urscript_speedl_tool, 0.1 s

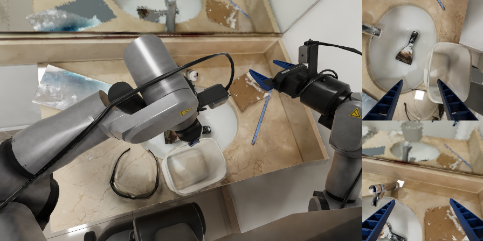R 422 500 367, -38 59 71, 88 -1 48, 101. L 173 531 161, 44 89 7, 49 -17 -86, 62. Camera 718, 28 91 31, 96 -29 0

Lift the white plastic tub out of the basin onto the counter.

speedl(in_tool([0.000, 0.000, 0.000, 0.00, 0.00, 0.00]), a=5) # right
rq_move(0) # right
speedl(in_tool([-0.006, 0.073, 0.054, 0.08, -0.45, 0.33]), a=5) # left
rq_move(112) # left
